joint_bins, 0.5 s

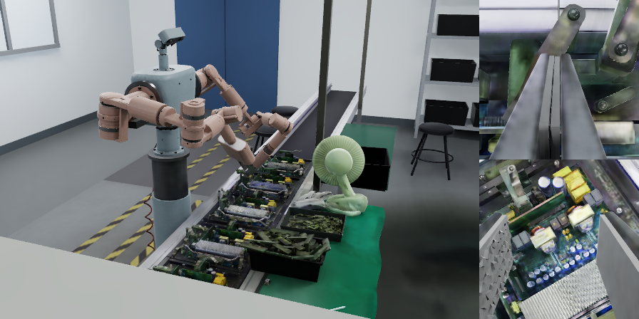R joints -8 79 4 -101 70 60 34, 374 6 203, 21 54 -81, 87 -49 -10, 39. L joints -124 -72 145 -90 -70 118 117, 261 324 50, -61 0 -79, 0 100 0, 0. Camera 946 -1677 893, -32 88 -34, 94 34 0

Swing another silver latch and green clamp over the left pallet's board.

128 128 128 128 128 128 128 125 125 129 120 114 118 141 115 0
